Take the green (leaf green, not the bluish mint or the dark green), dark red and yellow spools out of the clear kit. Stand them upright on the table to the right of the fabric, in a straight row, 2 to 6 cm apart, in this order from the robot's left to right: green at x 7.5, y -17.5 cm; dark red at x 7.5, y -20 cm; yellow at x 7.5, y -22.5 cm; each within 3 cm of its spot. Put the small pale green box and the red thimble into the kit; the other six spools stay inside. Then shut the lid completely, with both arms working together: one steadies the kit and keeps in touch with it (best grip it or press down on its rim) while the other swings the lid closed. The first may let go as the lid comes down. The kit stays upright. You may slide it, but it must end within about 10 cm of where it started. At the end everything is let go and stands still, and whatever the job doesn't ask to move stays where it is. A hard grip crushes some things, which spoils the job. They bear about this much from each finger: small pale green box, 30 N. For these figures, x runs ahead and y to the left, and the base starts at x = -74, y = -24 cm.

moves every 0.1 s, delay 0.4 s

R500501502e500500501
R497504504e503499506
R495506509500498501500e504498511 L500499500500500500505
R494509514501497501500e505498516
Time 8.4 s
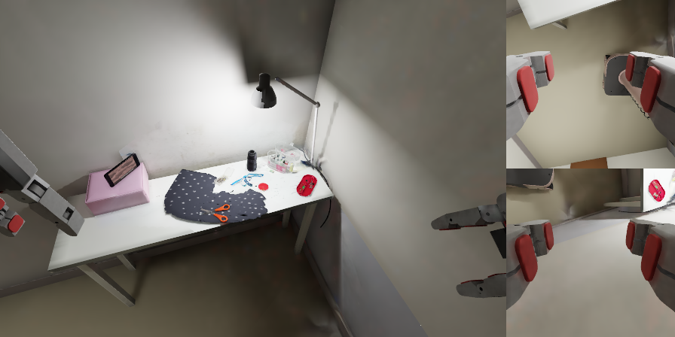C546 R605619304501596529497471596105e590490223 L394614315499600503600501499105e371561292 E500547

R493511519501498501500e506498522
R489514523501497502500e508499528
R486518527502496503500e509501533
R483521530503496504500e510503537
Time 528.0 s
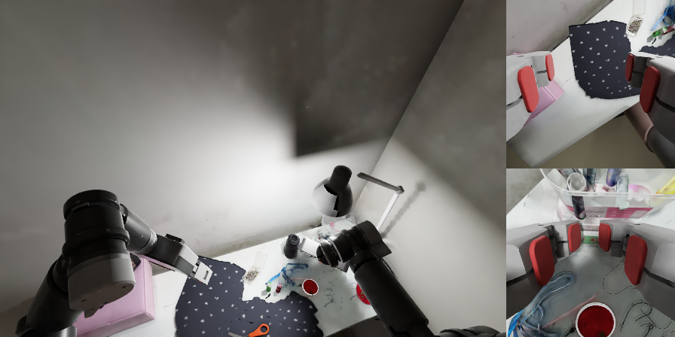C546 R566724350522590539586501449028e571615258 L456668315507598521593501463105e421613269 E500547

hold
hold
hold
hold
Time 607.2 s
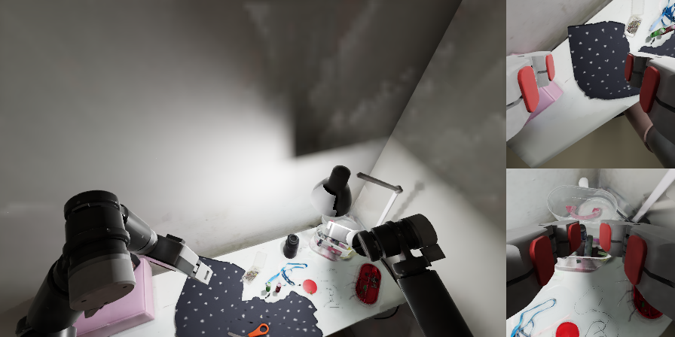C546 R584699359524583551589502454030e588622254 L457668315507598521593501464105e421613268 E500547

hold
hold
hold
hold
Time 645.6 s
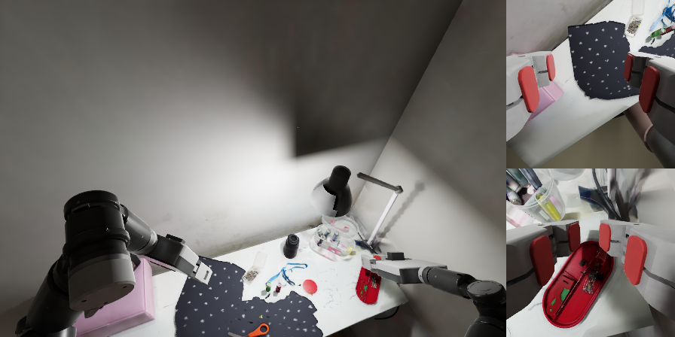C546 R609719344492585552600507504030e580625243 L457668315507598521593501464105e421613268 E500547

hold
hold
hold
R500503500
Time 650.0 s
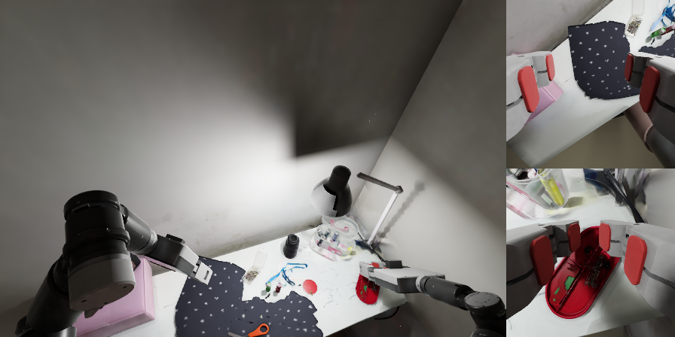C546 R607722339492586551600507504030e578625239 L457668315507598521593501464104e421613268 E500547

hold
hold
hold
hold
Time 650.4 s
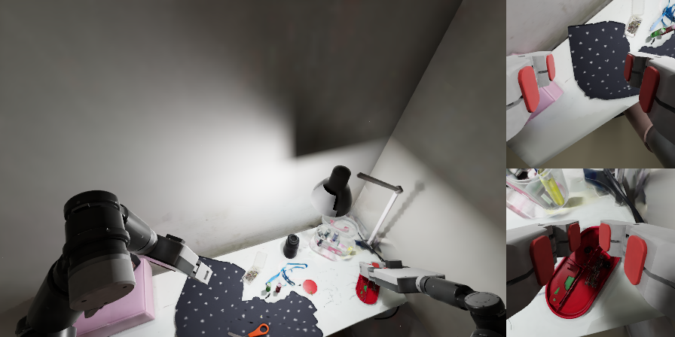C546 R607722339492586551600507504030e578625239 L457668315507598521593501464105e421613268 E500547

hold
hold
hold
hold
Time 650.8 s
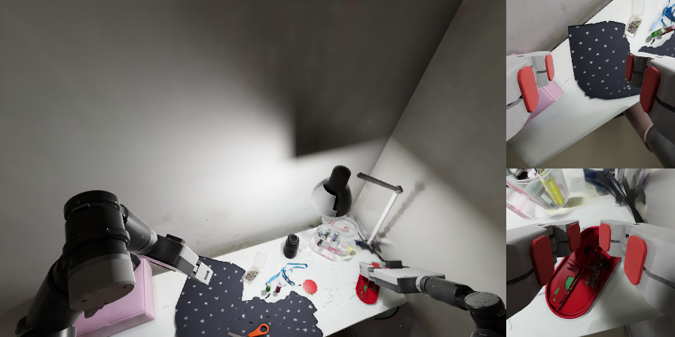C546 R607722339492586551600507504030e578625239 L457668315507598521593501464105e421613268 E500547

hold
hold
hold
hold
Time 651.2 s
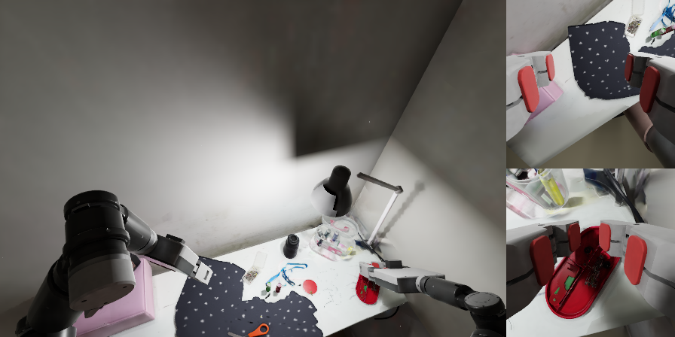C546 R607722339492586551600507504030e578625239 L457668315507598521593501464104e421613268 E500547

hold
hold
hold
hold
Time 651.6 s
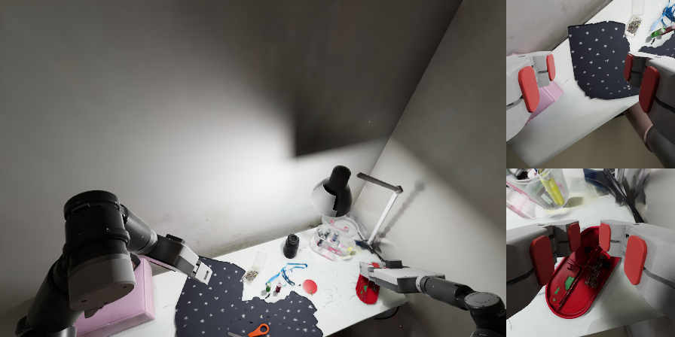C546 R607722339492586551600507504030e578625239 L457668315507598521593501464105e421613268 E500547

hold
hold
hold
hold
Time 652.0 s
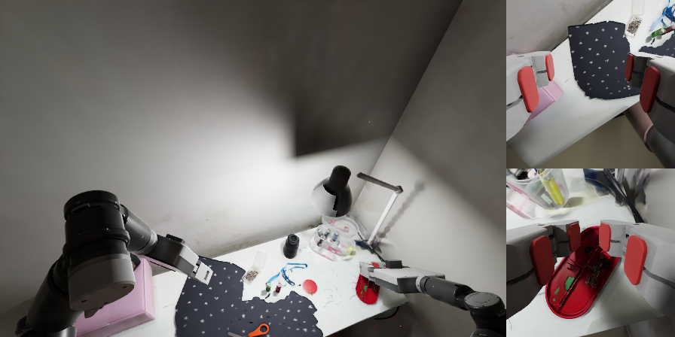C546 R607722339492586551600507504030e578625239 L457668315507598521593501464106e421613268 E500547

hold
hold
hold
hold
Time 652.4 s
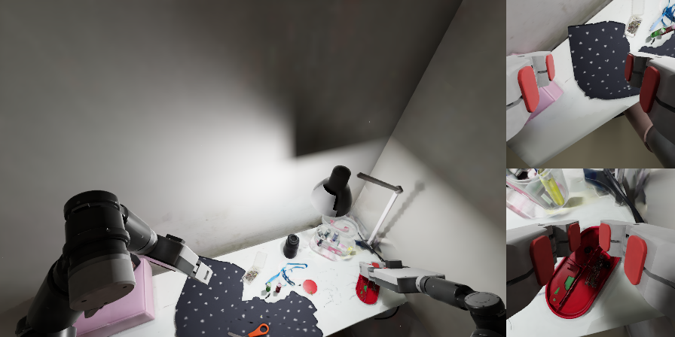C546 R607722339492586551600507504030e578625239 L457668315507598521593501464104e421613268 E500547

hold
hold
hold
hold
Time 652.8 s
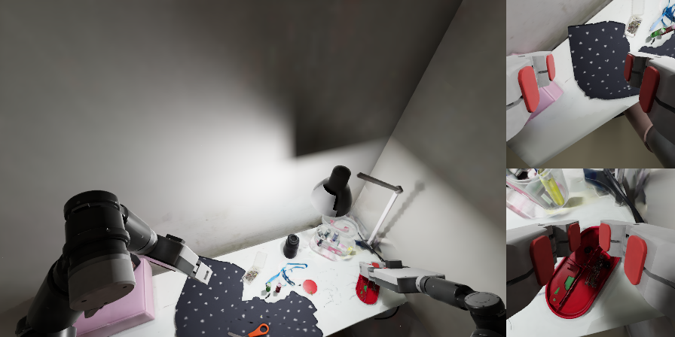C546 R607722339492586551600507504030e578625239 L457668315507598521593501464105e421613268 E500547

hold
hold
hold
hold
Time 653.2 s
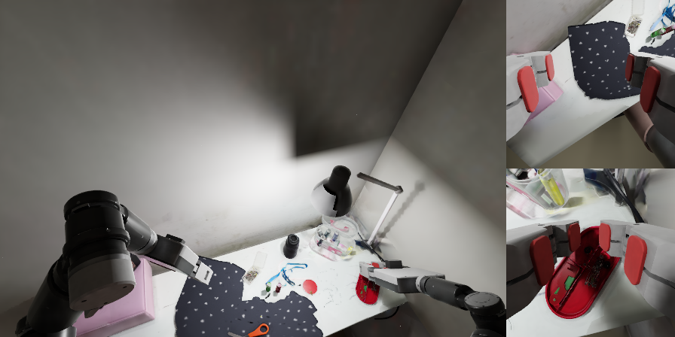C546 R607722339492586551600507504030e578625239 L457668315507598521593501464106e421613268 E500547

hold
hold
hold
hold
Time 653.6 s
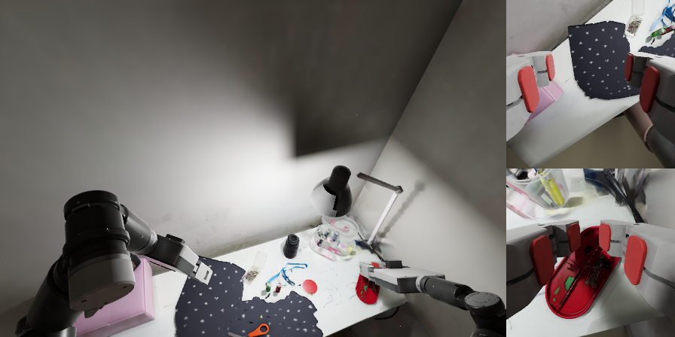C546 R607722339492586551600507504030e578625239 L457668315507598521593501464104e421613268 E500547

hold
hold
hold
hold
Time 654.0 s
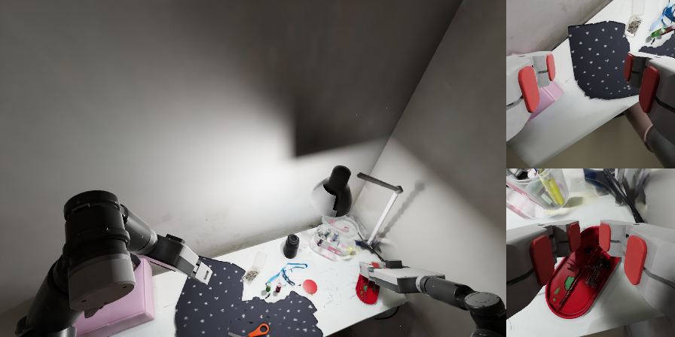C546 R607722339492586551600507504030e578625239 L457668315507598521593501464105e421613268 E500547

hold
hold
hold
hold
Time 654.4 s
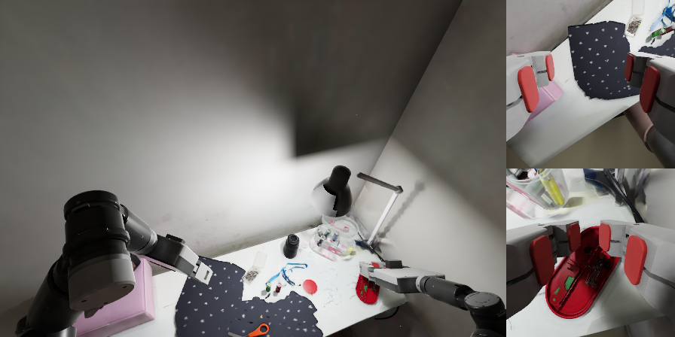C546 R607722339492586551600507504030e578625239 L457668315507598521593501464106e421613268 E500547

hold
hold
hold
hold
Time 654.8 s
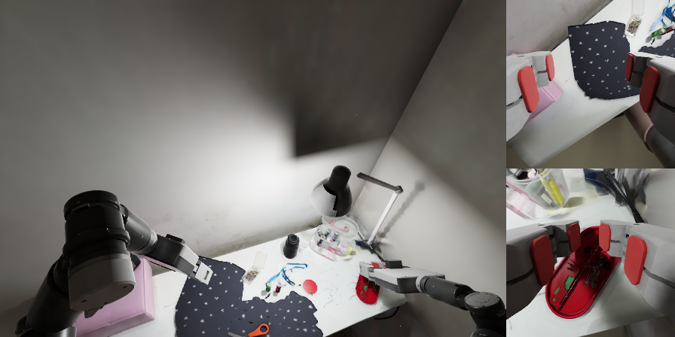C546 R607722339492586551600507504030e578625239 L457668315507598521593501464105e421613268 E500547

hold
hold
hold
hold
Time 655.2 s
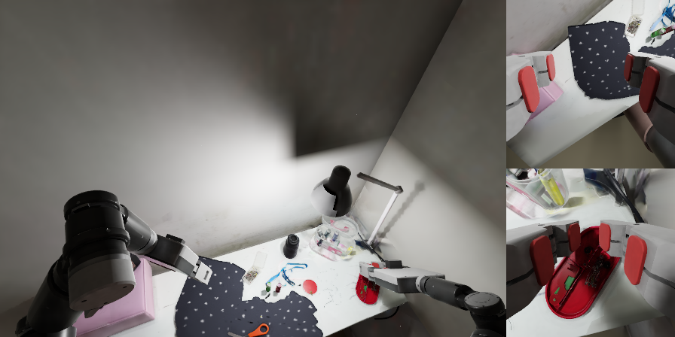C546 R607722339492586551600507504030e578625239 L457668315507598521593501464105e421613268 E500547

hold
hold
hold
hold
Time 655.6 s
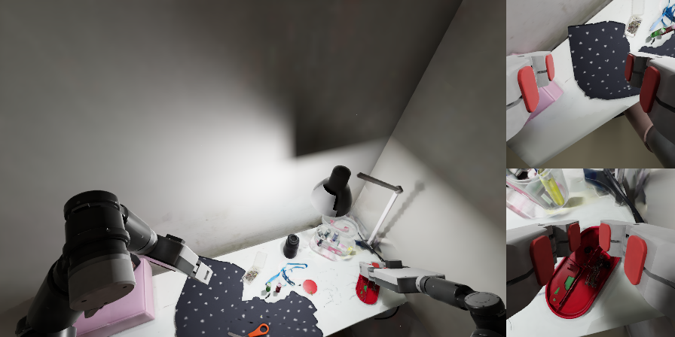C546 R607722339492586551600507504030e578625239 L457668315507598521593501464106e421613268 E500547

hold
hold
hold
hold
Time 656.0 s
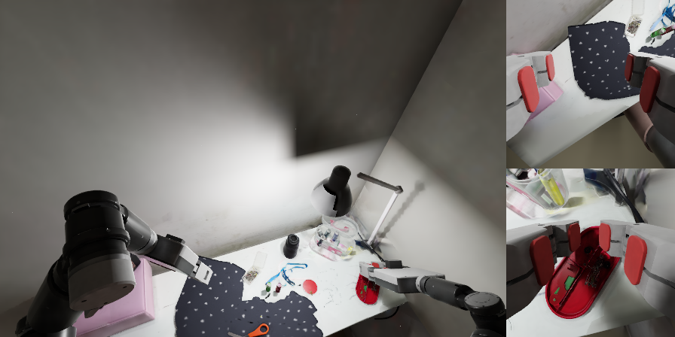C546 R607722339492586551600507504030e578625239 L457668315507598521593501464105e421613268 E500547

hold
hold
hold
hold
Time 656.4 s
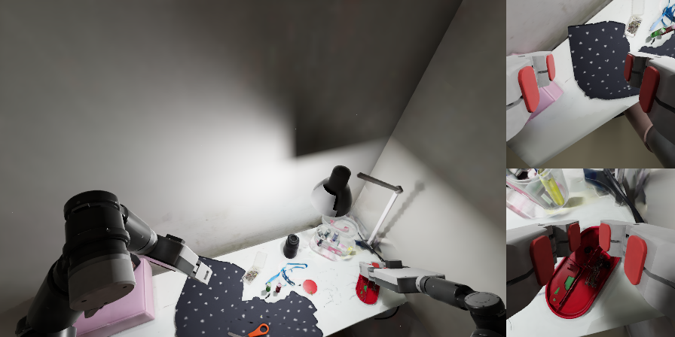C546 R607722339492586551600507504030e578625239 L457668315507598521593501464105e421613268 E500547

hold
hold
hold
R500495501
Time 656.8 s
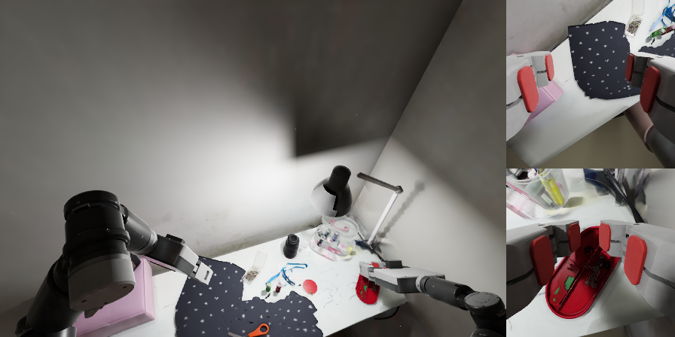C546 R607722339492586551600507504030e578625239 L457668315507598521593501464105e421613268 E500547

R500492502
R500490504
R499487506
R500491504
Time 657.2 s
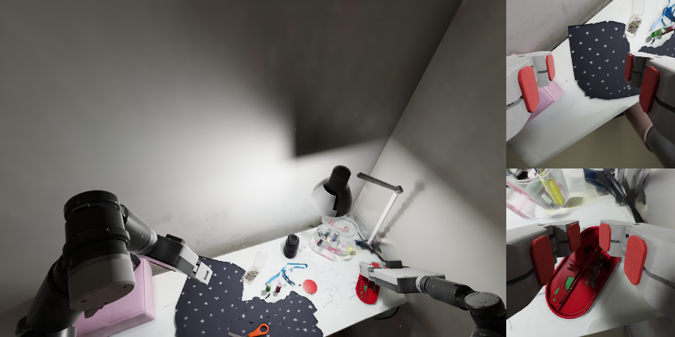C546 R607722339492585551600507504030e578625239 L457668315507598521593501464104e421613268 E500547

R500494503
R499494503
R500496502
hold
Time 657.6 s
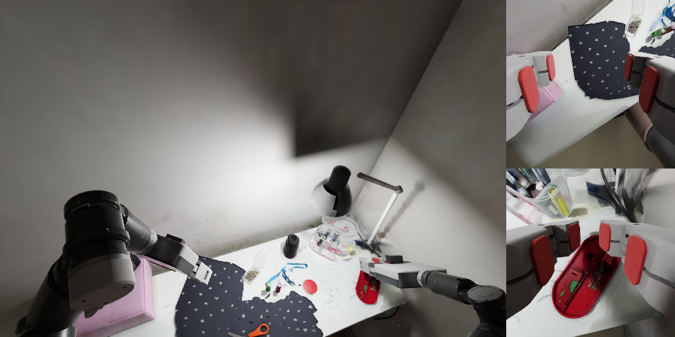C546 R606717342491585552600507505030e578625241 L457668315507598521593501464105e421613268 E500547

hold
hold
hold
hold
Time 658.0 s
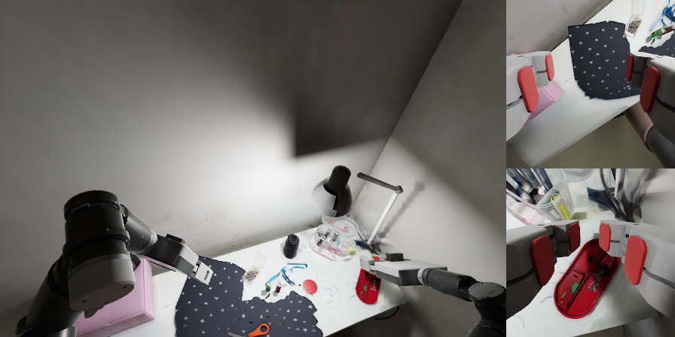C546 R606716342491585552600507505030e577625241 L457668315507598521593501464105e421613268 E500547

hold
hold
hold
hold
